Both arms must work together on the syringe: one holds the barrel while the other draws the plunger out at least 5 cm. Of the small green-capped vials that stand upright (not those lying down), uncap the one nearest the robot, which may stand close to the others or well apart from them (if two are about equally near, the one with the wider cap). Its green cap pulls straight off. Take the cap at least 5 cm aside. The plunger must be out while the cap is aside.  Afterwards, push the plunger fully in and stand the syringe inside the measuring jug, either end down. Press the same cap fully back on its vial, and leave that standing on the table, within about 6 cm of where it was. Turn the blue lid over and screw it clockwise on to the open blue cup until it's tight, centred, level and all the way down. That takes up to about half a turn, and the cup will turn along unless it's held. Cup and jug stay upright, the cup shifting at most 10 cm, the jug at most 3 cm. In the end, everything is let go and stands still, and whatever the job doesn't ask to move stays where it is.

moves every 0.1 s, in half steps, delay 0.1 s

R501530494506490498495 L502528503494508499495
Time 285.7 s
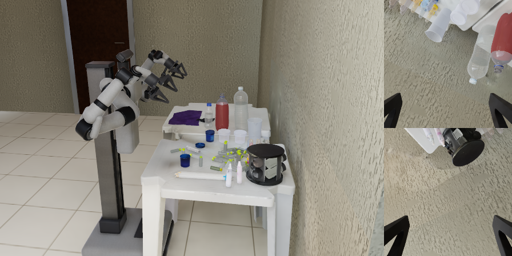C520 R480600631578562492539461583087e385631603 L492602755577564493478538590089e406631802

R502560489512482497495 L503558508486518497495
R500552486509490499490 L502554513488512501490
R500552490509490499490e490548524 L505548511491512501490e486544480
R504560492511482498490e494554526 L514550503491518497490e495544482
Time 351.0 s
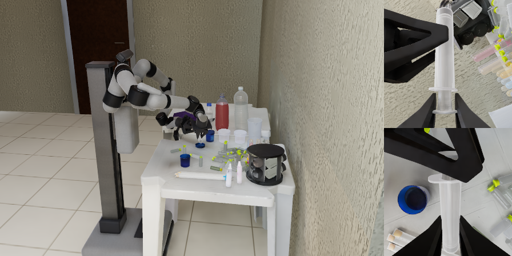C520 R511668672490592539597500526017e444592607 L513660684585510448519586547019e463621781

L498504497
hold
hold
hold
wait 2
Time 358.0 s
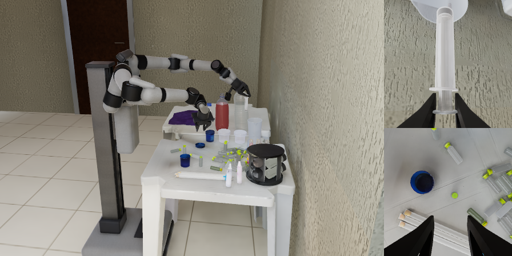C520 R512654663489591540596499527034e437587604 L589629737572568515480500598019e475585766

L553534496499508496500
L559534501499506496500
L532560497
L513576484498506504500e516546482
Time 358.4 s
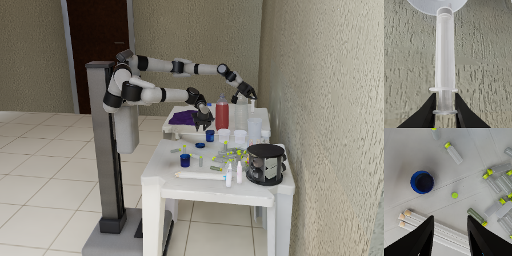C520 R512654663489591540596499527034e437587604 L598635740574566514482499598019e480590759

L503560483496506505500e511538495
L500562493496504505500
L498568494498504504500
L500552493
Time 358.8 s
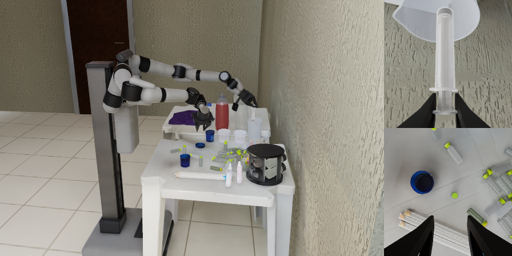C520 R512654663489591540596499527034e437587604 L599646737573568511486499599019e482597756

L498558494498502504500
L501552494498502504500
L502550492
L502546492497504502500
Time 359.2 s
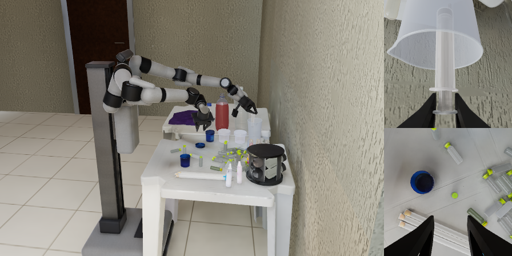C520 R512654663489591540596499527034e437587604 L599656737571570511486499599019e483601753

L503540493
L502530496497502502500
L502520492
L503516491
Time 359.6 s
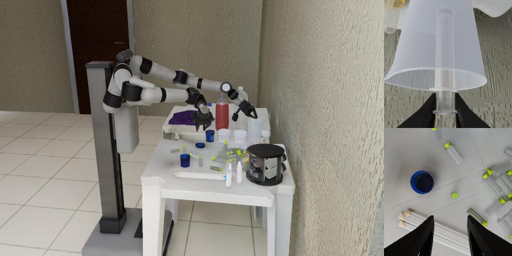C520 R512654663489591540596499527034e437587604 L600662738571570510487500599019e484604750

L503518493499502503500
L501520494
L500522490
L502522489
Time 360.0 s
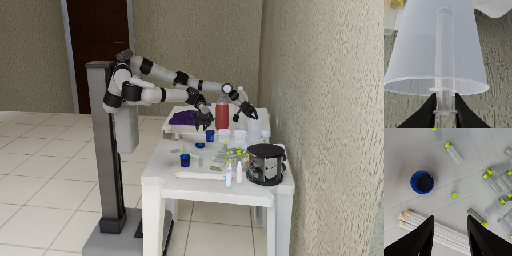C520 R512654663489591540596499527034e437587604 L601664738570571510487499599019e485605747

L502520492
L499516491
L498506487e500516500
L500500490
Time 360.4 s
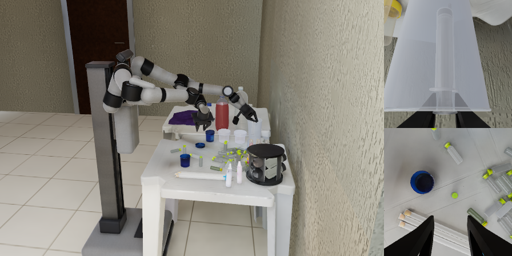C520 R512654663489591540596499527034e437587604 L601668737569572510487499599019e485608746

L501498497
L499502506
L501502504
hold
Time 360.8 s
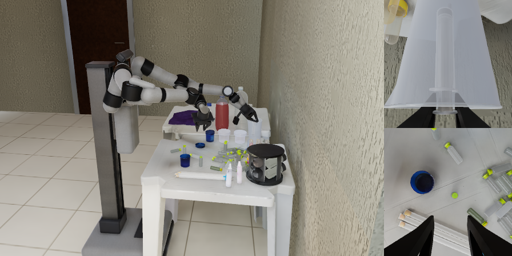C520 R512654663489591540596499527034e437587604 L601667737570571509487500599019e485609746

hold
L498502497
L499500496
L502496499
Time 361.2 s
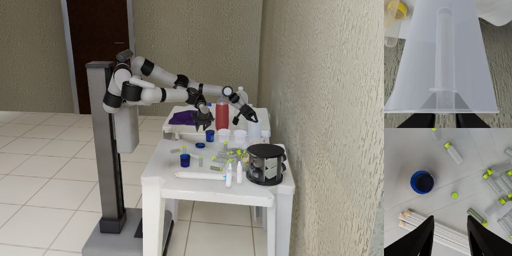C520 R512654663489591540596499527035e437587604 L600669736569572508488500599019e485609746

L502494503
hold
hold
L502498503
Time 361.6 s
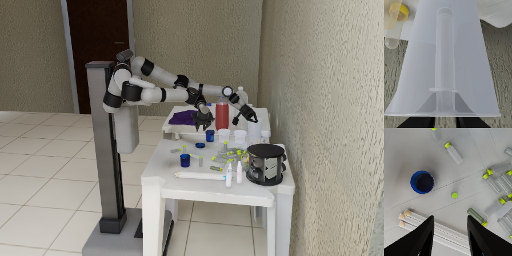C520 R512654663489591540596499527034e437587604 L600668737569572509488499599019e485609746

hold
hold
hold
hold
